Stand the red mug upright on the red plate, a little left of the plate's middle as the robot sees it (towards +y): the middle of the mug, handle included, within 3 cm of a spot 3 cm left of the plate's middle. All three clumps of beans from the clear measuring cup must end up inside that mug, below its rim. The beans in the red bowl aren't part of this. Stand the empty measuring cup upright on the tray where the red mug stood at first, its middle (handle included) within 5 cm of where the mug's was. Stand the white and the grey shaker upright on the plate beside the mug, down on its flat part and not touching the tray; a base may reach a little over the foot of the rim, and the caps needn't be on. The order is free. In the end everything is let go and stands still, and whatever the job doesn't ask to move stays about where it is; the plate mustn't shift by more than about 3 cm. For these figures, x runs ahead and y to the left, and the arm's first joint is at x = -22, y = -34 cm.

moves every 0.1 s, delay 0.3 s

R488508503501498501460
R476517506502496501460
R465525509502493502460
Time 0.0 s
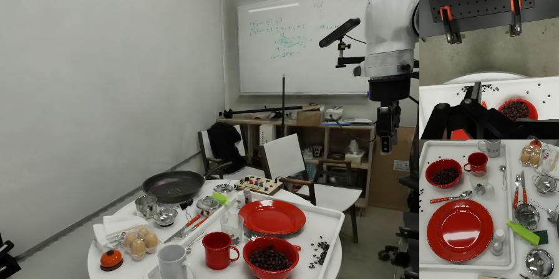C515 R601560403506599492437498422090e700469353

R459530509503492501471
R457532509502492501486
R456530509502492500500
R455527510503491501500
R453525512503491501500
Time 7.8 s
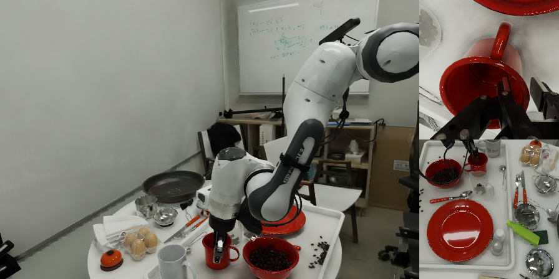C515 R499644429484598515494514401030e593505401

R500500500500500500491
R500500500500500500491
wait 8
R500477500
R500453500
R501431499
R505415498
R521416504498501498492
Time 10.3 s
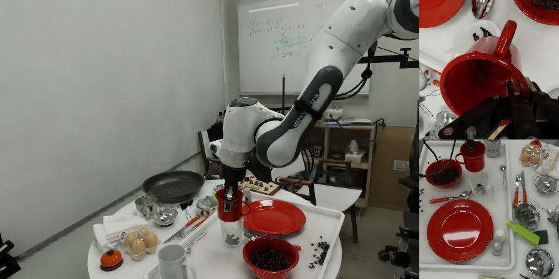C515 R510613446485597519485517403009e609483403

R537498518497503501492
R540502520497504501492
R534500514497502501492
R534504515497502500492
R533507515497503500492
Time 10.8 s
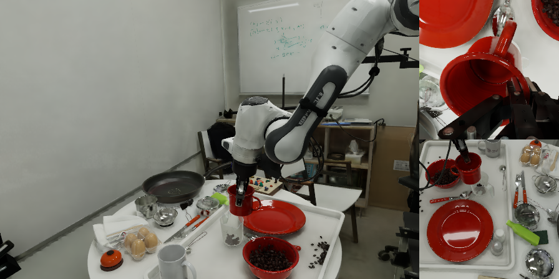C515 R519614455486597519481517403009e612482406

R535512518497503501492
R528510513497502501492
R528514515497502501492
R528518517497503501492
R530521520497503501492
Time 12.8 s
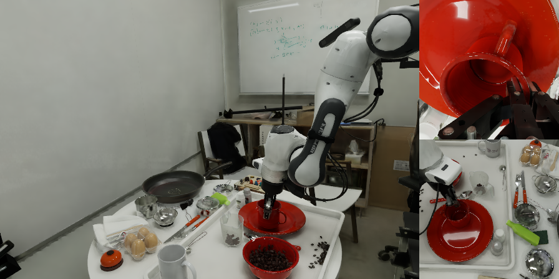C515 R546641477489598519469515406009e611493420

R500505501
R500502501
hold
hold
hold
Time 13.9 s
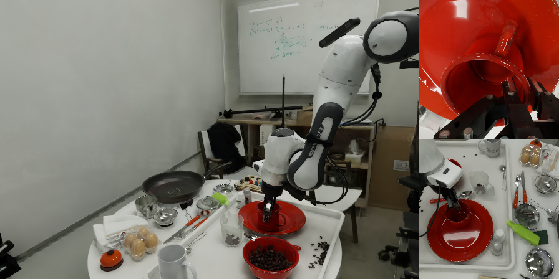C515 R546643477488597519469515406019e610495421

hold
hold
hold
hold
hold
hold
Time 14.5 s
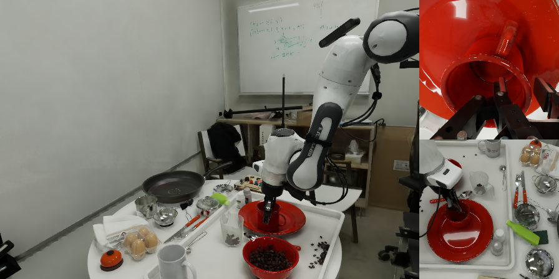C515 R546643478488598519469514406038e610496421

hold
hold
hold
hold
hold
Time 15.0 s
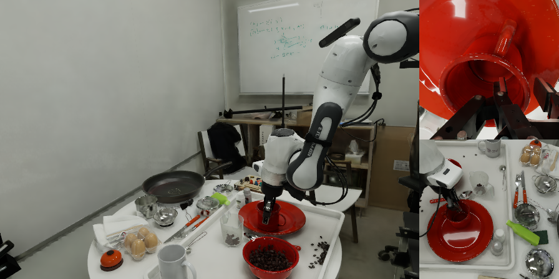C515 R545643477488598518469514406038e610495421

hold
R503477495
R506453490500499500500
R503448487499491502500
R502449483497484504500
R503463481496479506500
R503477483495477507500
R502489485495476507500
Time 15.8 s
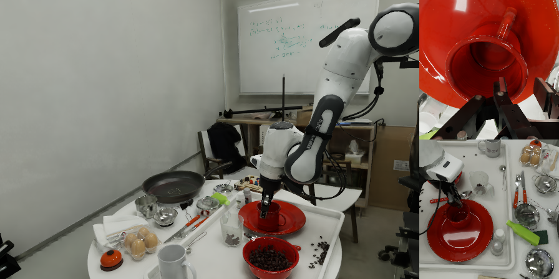C515 R543636477485597517474513404038e614492421

R498495485495476508500
R494499485495476508500
R490502484495476508500
R488503484495476508500
R486503486495475508500
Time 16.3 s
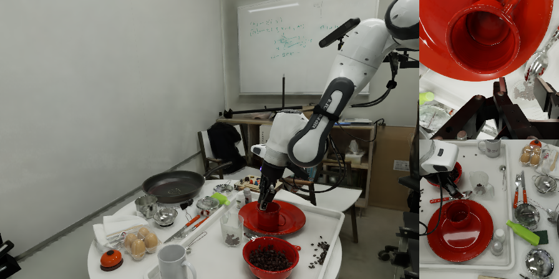C515 R541627473473596506503507400038e628488429

R484503488495475508500
R483503490495475509500
R482504491495475509500
R482505490495475509500
R482505489495475509500
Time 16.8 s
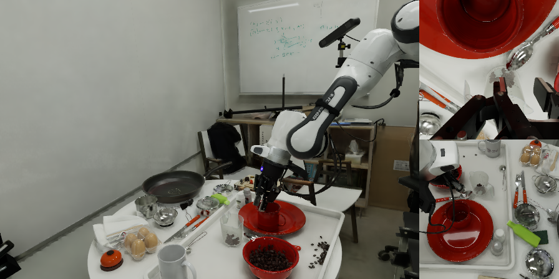C515 R537627469464593489534502406038e640494440

R482505489495475509500
R482505489496474508500
R483506489496474508500
R484506489496476507500
R485507490497479507500
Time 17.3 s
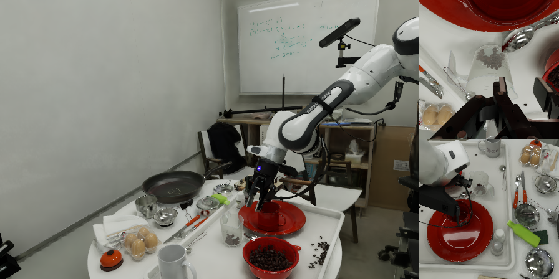C515 R532626466461588473560502420038e647505448

R487507490498482506500
R489508490498483505500
R491508490498483504500
R490508490498483503500
R491508492499487502500
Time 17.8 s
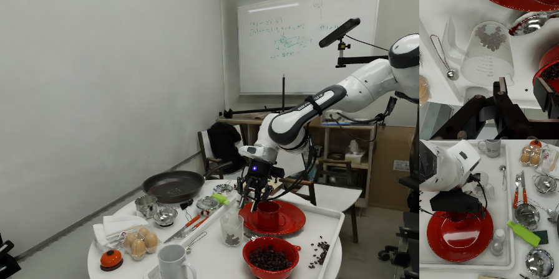C515 R526625464462581455581506442038e648517453

R492509492500492500500
R495510492501496499500
R497510492502497498500
R499509492502497497500
R500508493502498497500
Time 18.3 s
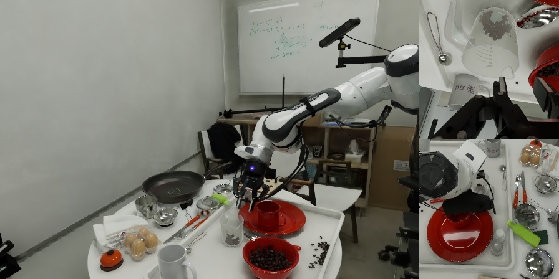C515 R524625463464577447588510454038e646523454

R499507494502498498500
R499506496
R500504498
R501502500
hold
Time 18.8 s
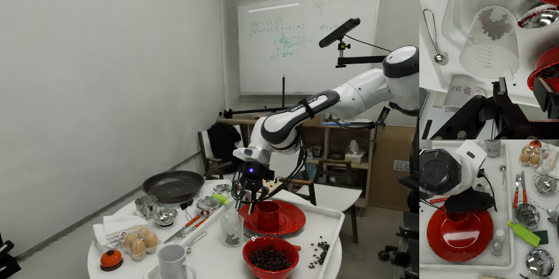C515 R524626461466578447590510458038e645524454

hold
hold
hold
hold
R500502502500493500500
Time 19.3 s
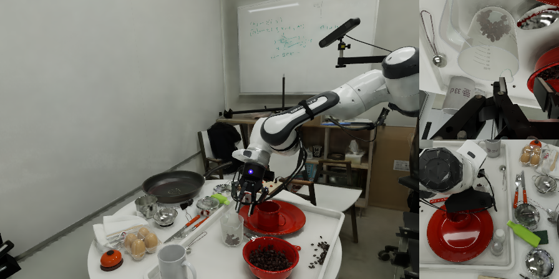C515 R523627461467578447590509457038e645525454

R500505504500485500500
R498514503500481500500
R493520501500481501500
R491521499500486501500
R491522497499491502500
R493520497499495502500
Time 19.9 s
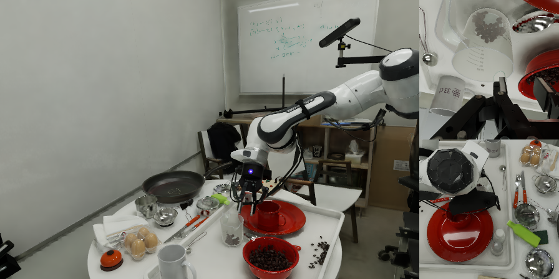C515 R525628462473579445594507466038e643526453

R496516497500496502500
R498513498500497502500
R498510498500497502500
R497509498500497502500
R496510498501498502500
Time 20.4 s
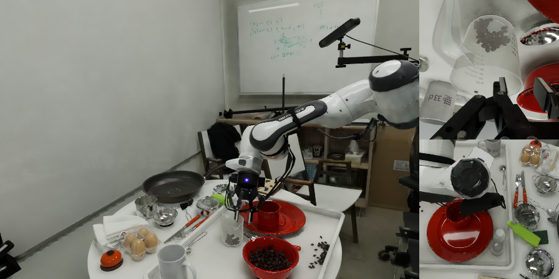C515 R523635460479579442597507475038e636533452

R496510498501498502500
R495508498501498502500
R495505500501498502500
R494503501501498503500
R495502501501498503500
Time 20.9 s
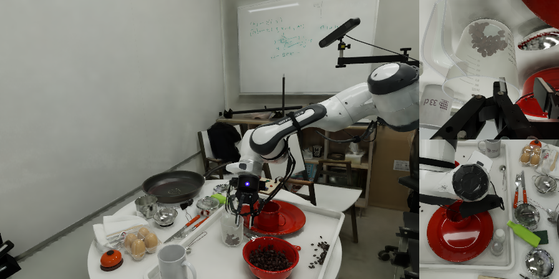C515 R524639459480578441597506475038e635535452

R495502501501498503500
R496502501501498503500
R496502500
R496502500
R497501500
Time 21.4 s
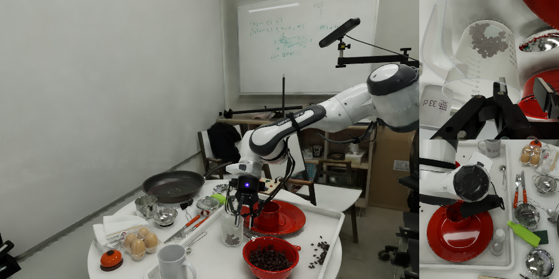C515 R523639459480578441597507476038e635536452

hold
hold
hold
hold
hold
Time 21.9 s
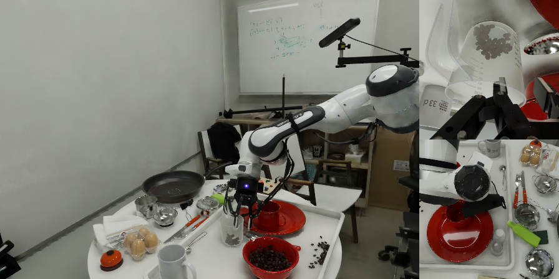C515 R522640459479579442597509478038e634536451

R501498499
R501498499
R501498499
R501498499
R501498499
R501499499
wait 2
R501499499500500500485
R501499500500500500485
R501499500500500500473
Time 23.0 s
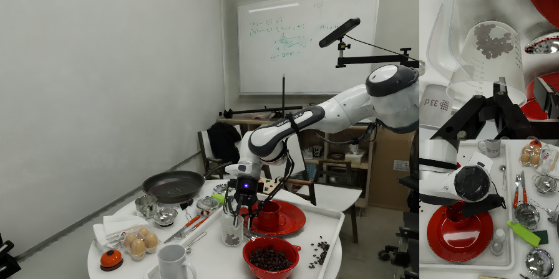C515 R522640459479578441597509477038e634536451

R501499500500500500486
R501499500500500500478
R501499499501500499489
R501499499501500499490
R501500499501500499493
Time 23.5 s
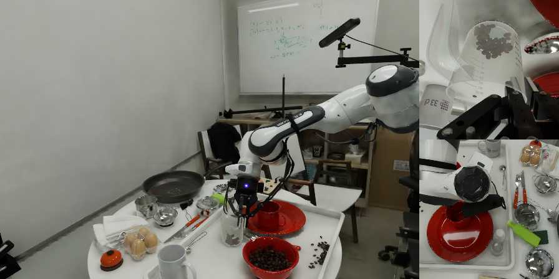C515 R522640459479578441597509477011e634536451

R501500499500500499493
R501500499501500499493
hold
hold
hold
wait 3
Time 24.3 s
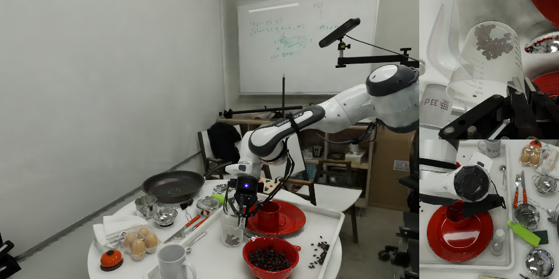C515 R522640459479578441597509477007e634536451

hold
hold
hold
hold
R500479500
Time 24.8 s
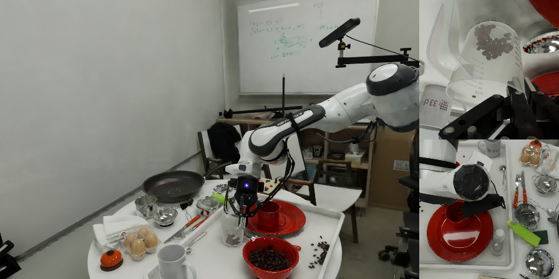C515 R522640459479579442597508477007e634535451

R500458500
R500439500505499497493
R502427499509499494493
R510432500514499489493
R518440501517498486493
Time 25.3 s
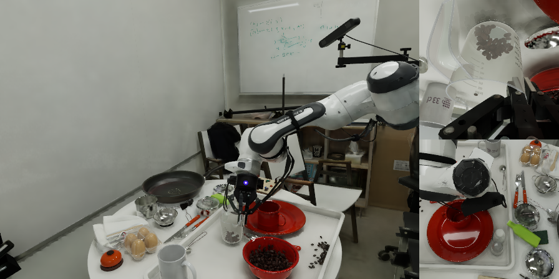C515 R521635460479580443597508476007e634532451

R527458507519498484493
R533473515522498483493
R539488523522498483493
R542496527522498484493
R544499531522498484493
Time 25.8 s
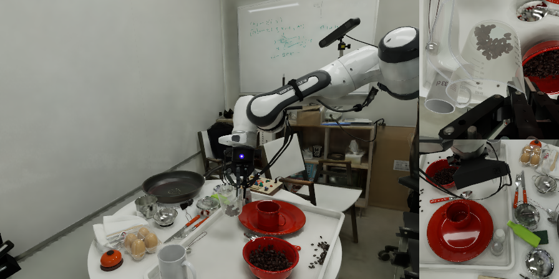C515 R523613461489590459597502476007e635511447

R544499532522499485493
R532498525517499489493
R530497524516498490493
R530498527517498490493
R525498524515498491493
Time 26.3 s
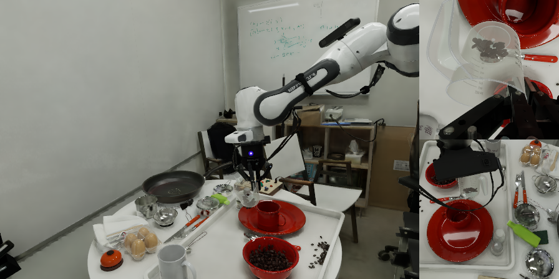C515 R538612471507598483596489475007e634497440

R527499525517498490493
R529499527519498489493
R522498522516498491493
R522499521516497491493
R521500521517497491493
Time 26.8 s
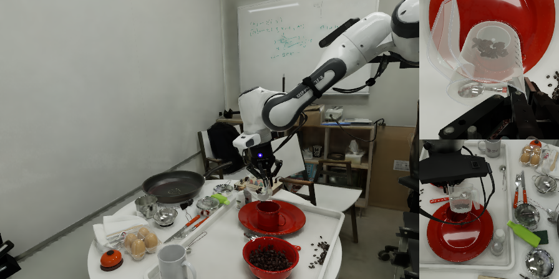C515 R550613479520598501594481472007e634491436

R517500519515497492493
R514502517515497491493
R511502515514497492493
R508503514514498492493
R506501511512498493493
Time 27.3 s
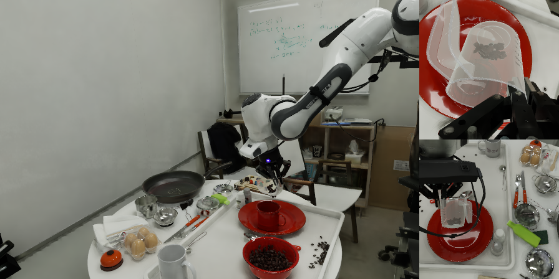C515 R561615487532593519592475468007e631489432

R503501509511498493493
R502501508510498492493
R501502508510498492493
R499504507510498492493
R498507507510498492493
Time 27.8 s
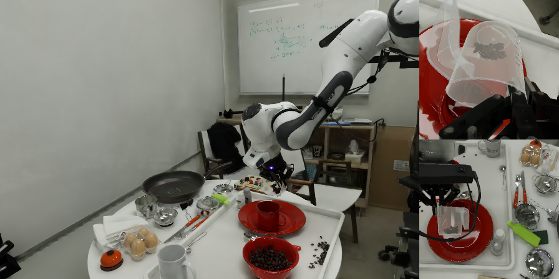C515 R565617490538588530590473465007e628489430

R497507506508498493493
R495506505506498495493
R494504506504498496493
R493502507503498497493
R493501507502498497493
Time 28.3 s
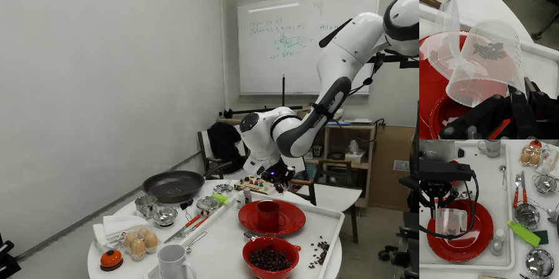C515 R567619491544581539588471462007e624490429

R493501506502498498493
R492502505
R492502504
R494502503
R496502501
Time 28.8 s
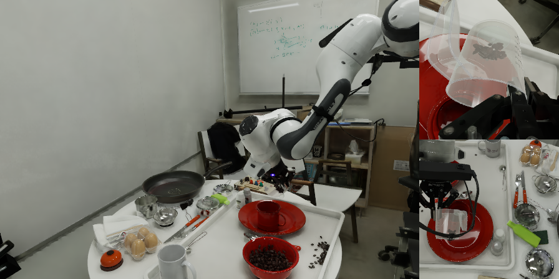C515 R568619491545579541588470463007e623490428

hold
hold
R501498499
R501498499
R502498500
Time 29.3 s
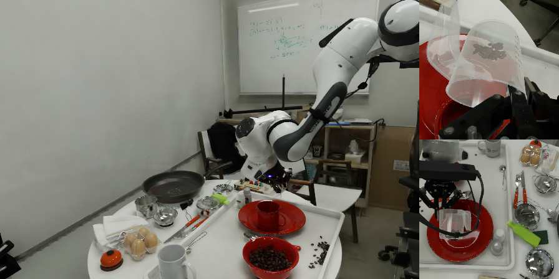C515 R565620492545578542588469463007e622493429

R502498500
R502498500
R502498500
R502498500
R502498500
R501498499
R501498499
R501498499
R501499499
R501499499
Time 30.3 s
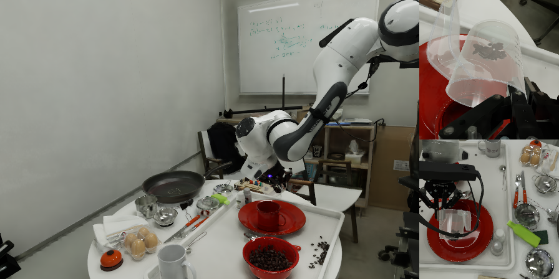C515 R565620492545579542588470463007e622493430

R502500499
R502500498
R500501496506500495493
R498501493513500491493
R494502491519500487493
R490506488523500486493
R488509489523500487493
R487510494521501488493
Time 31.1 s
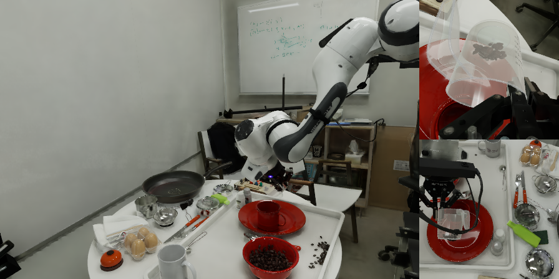C515 R566618492548576545587468462007e621492429

R487511500519501490493
R488510504517502491493
R489510504517502492493
R489510503516502492493
R489509502516501492493
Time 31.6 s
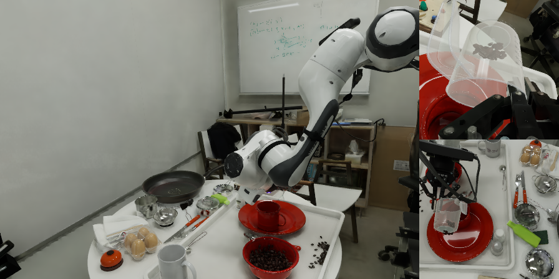C515 R565618486559550563581463454007e608499421

R488509501515501493493
R489509500514501494493
R490509500513501494493
R491508502509501496493
R492508503507500498493
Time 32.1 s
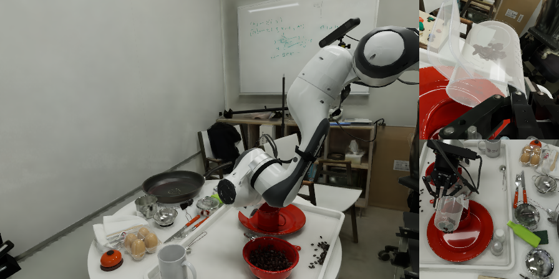C515 R564618485563533570577463448007e600508417

R493507504505500500493
R495506504504500500493
R495505504503501500493
R495506503503501500493
R495506502
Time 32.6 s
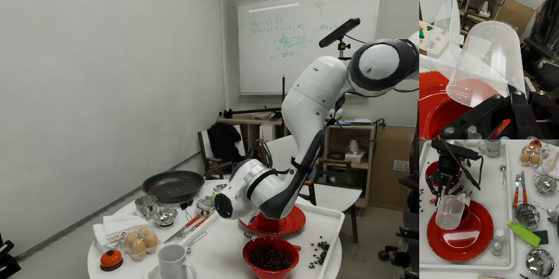C515 R562619484565525572575463445007e596513415

R496506500
R498505499
R499502499
hold
R501498501
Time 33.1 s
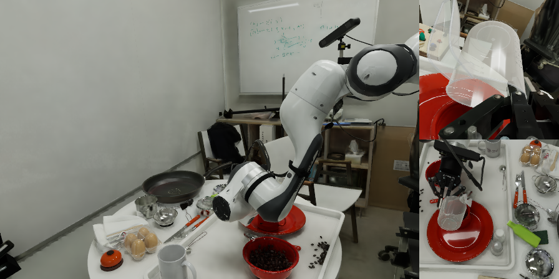C515 R561620485565523572575465444007e595516415

R502497501
R502498500
R502498499
R502498499
R502498499
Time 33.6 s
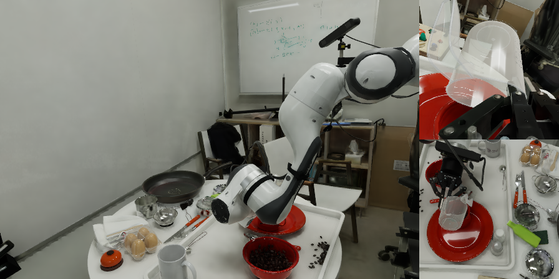C515 R561621485565522572575465443007e594517414

R502498499
R502499499
R502499499
R502500499
R503500499
R503501499
R502501498
R501501498
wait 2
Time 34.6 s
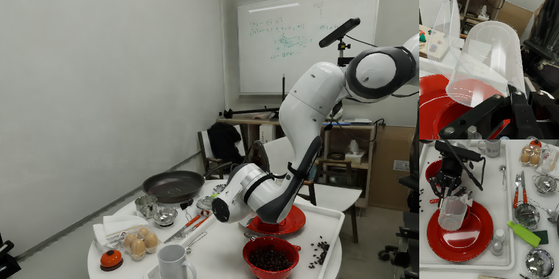C515 R561620486565522572575465443007e594517414

hold
hold
hold
hold
hold
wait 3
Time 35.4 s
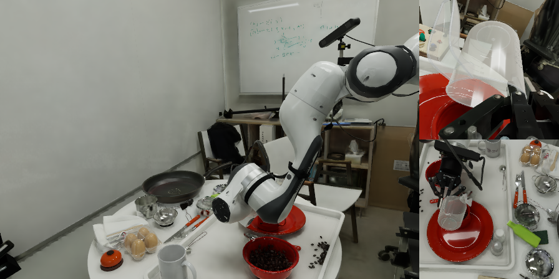C515 R561620485565523573575465444007e595516414

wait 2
R498497499495501506493
R497495497489502513493
R494492494485504518493
R493488491483504520493
R490488486482504520493
R488492481483504520493
R484497476483504519493
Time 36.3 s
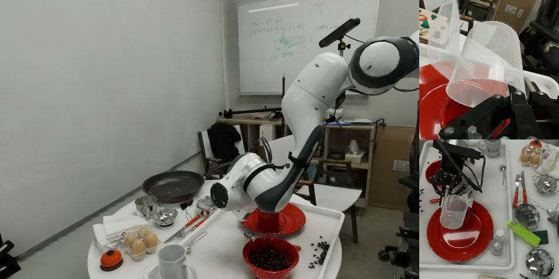C515 R559621484563539567577468445007e598511417

R482500473483504519493
R478498470483504519493
R476495469482504519493
R474491467482504519493
R472490467483504519493
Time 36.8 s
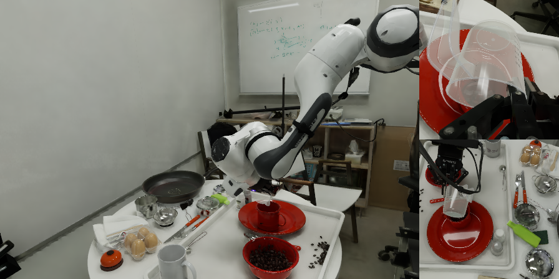C515 R552618477553567552581477447007e608498420

R471490466483504519493
R471492465483504518493
R481496475488503513493
R481497476488503512493
R478498473486503514493
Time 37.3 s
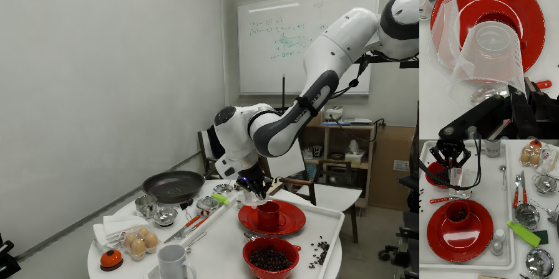C515 R539615463532590529583487446007e616490422

R482499478489502511493
R479497476488503513493
R477497473486503514493
R482498478489502511493
R480499477487503513493
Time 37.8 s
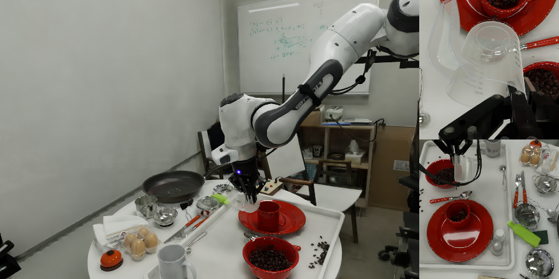C515 R530613453516598512583494444007e621488424

R477500473485504515493
R472504469483504518493
R471508468481504519493
R471514469480504520493
R471519470479504520493
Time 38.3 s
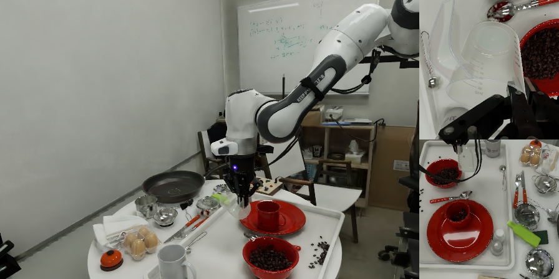C515 R521611443497600496581500441007e625488427

R472524474478504521493
R473526476478505521493
R475531479478505521493
R477535481479505521493
R482540485484503515493
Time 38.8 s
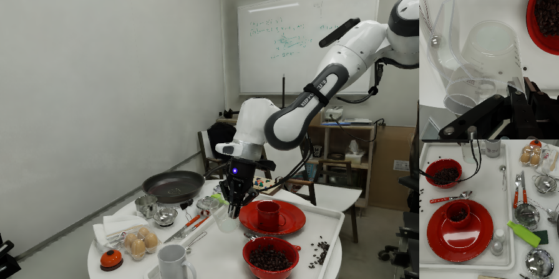C515 R512614433472593476577507437007e629495435

R486540489488502510493
R488537492493501505493
R487527497496501503493
R488524500
R489523501
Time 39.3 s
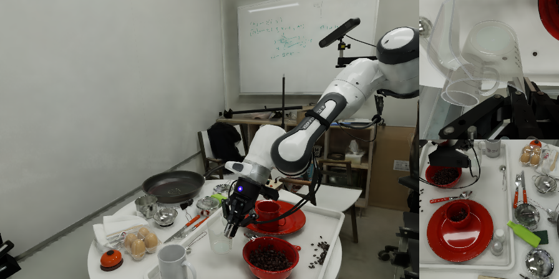C515 R508626427454580462573509432007e633512447

R490524501
R491524500
R491523499
R491523499
R491522499
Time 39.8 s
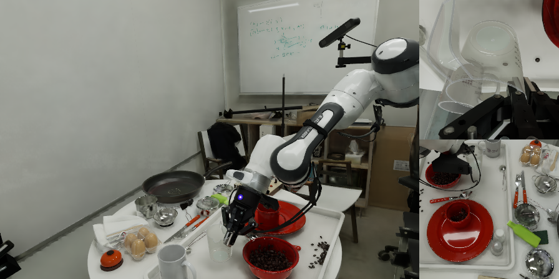C515 R508632427453579461572509431007e633518448

R492523499
R492520499
R492518499
R492515499
R492514499
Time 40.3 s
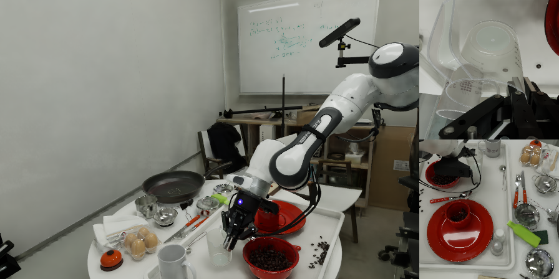C515 R507635427453579460572509431007e632521449

R493513499
R493513499
R493512499
R495509499
R497505500
